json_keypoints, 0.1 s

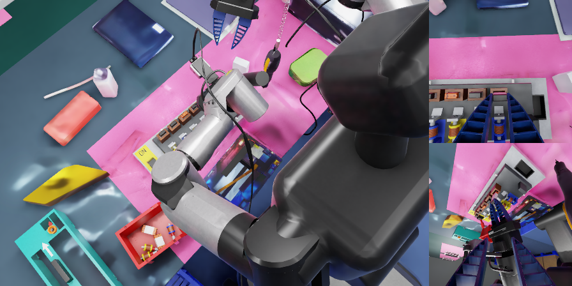R 445 -147 283, -18 51 -84, -84 -52 -14, 37. L 435 -61 124, 54 -11 -84, -5 -99 9, 22. Camera 62 298 1150, 23 -24 -94, -73 -69 0
{"right": {"points": [466.0, -209.2, 383.8, 469.0, -132.7, 287.0, 420.8, -162.2, 279.1]}, "left": {"points": [370.9, -47.8, 224.9, 434.2, -81.3, 126.4, 436.4, -39.9, 122.5]}}

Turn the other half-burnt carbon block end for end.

{"right": {"points": [465.8, -209.0, 383.8, 469.2, -132.4, 287.0, 420.2, -162.4, 278.9]}, "left": {"points": [371.5, -47.7, 227.8, 435.8, -70.5, 128.5, 436.9, -50.6, 126.7]}}
